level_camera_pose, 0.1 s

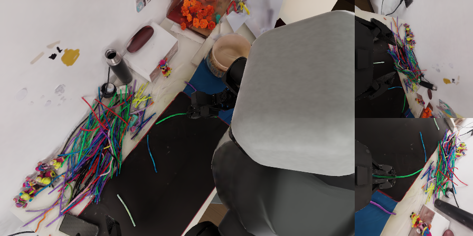R 49 827 180, -57 82 -2, -2 1 100, 5. L -268 630 -214, -45 58 68, 84 3 54, 92. Camera 863, 0 98 19, 100 0 0
R512707295443582498498501600005 L433658196455558568584503554092

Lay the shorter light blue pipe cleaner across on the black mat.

R509707294443582496493500600000
